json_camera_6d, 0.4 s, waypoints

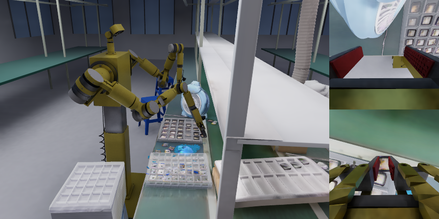R 258 157 1617, 40 84 35, 17 31 -94, 20. L 116 -148 1989, -2 94 34, -12 34 -93, 83. Camera 761, 0 -94 -34
{"right": {"position": [0.258, 0.157, 1.617], "rotation": [0.899, -0.437, 0.018, 0.169, 0.309, -0.936], "gripper": 0.020}, "left": {"position": [0.116, -0.148, 1.989], "rotation": [0.993, 0.058, -0.103, -0.117, 0.339, -0.934], "gripper": 0.083}}

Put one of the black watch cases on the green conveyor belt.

{"right": {"position": [0.338, 0.188, 1.575], "rotation": [0.881, -0.470, 0.051, 0.226, 0.325, -0.918], "gripper": 0.029}, "left": {"position": [0.117, -0.148, 1.989], "rotation": [0.993, 0.060, -0.103, -0.117, 0.338, -0.934], "gripper": 0.083}}
